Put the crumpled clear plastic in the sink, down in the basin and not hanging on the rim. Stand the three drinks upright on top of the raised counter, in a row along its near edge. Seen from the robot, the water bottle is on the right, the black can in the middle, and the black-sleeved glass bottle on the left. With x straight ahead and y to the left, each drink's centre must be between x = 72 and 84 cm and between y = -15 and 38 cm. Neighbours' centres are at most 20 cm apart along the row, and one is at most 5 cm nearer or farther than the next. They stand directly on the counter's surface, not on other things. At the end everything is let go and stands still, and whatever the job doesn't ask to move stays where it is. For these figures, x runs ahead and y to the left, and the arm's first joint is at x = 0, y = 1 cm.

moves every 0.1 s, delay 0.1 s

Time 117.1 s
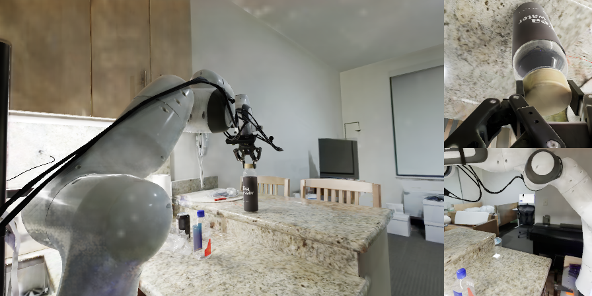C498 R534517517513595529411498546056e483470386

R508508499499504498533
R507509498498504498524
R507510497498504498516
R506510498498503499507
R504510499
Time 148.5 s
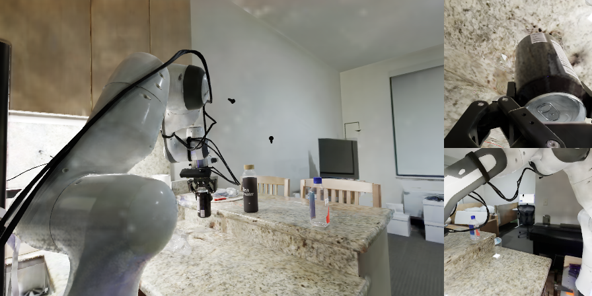C498 R479553509506597525403499526067e467455378

R537486472499501499490
R530488475
R533488475
R534488475
R539488474500501500490
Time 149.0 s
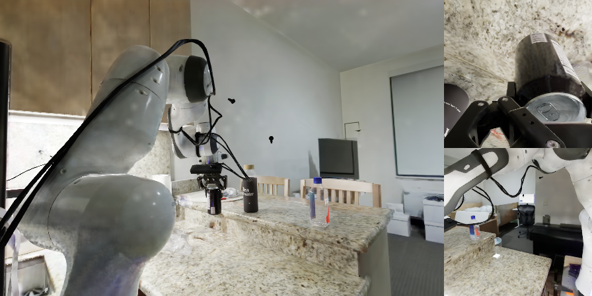C498 R491549504507597525404500527067e470453374

R532490477
R534490477
R536490477
R540489477499501499490
R532491479
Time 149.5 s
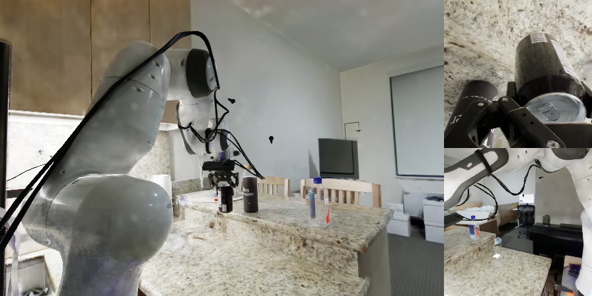C498 R505546500507597525404499528067e473452371

R534490481
R536490483
R542489483500501500490
R534490486
R537490488
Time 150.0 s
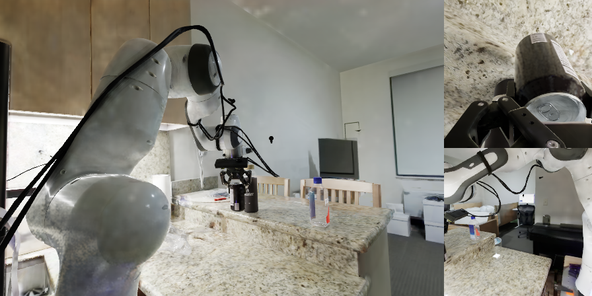C498 R519544495507597525405500530067e476451369

R538491490499501500490
R543492491
R535495494
R538497496500501500490
R540498497
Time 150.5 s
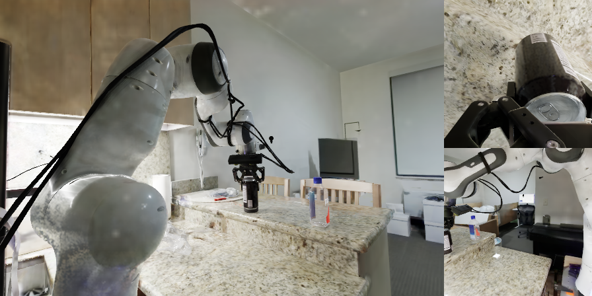C498 R533541491508597524405500531067e480453369

R541498497
R546497497500501500490
R549496496
R541497498500502500490
R542498498
